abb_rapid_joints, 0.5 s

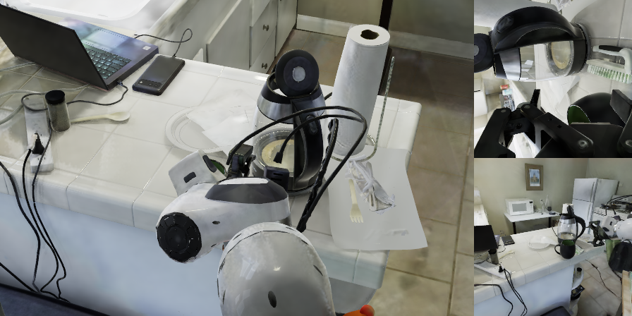R joints -10 -54 17 -174 -81 162 17, 411 -1 162, 78 -42 -46, -39 23 -89, 88. Camera -490 173 967, 76 -13 -64, -17 -99 0
MoveAbsJ [-9.8,-53.9,16.7,-173.6,-80.8,162.2,17.0], vmax, fine, tool0;
g_MoveTo 87.6;

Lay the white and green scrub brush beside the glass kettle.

MoveAbsJ [-7.8,-55.9,14.8,-175.3,-77.0,161.2,11.8], vmax, fine, tool0;
g_MoveTo 87.8;
